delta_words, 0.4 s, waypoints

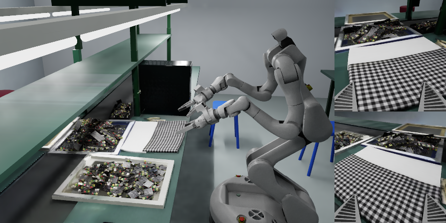R 112 721 1947, -78 53 -33, -39 0 92, 119. L 89 723 1676, -77 53 36, 43 0 90, 119. Base. Camera 841, 0 34 94, 100 0 0

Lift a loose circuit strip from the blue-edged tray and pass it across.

R near 2 L right 2 down 2 away 2 tipaway 0 B507501498
